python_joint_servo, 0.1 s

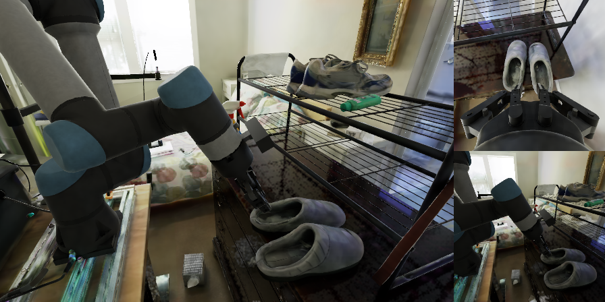R joints -232 -100 137 -148 -69 -41, 428 -190 164, 49 -3 -87, -12 -99 -3, 34. Camera 268 -540 473, 22 87 -45, 97 -26 -3
arm.servo_j([-4.058, -1.743, 2.399, -2.582, -1.196, -0.716])
arm.gripper.move(0.034)

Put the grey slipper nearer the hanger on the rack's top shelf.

arm.servo_j([-4.119, -1.533, 2.415, -2.832, -1.076, -0.872])
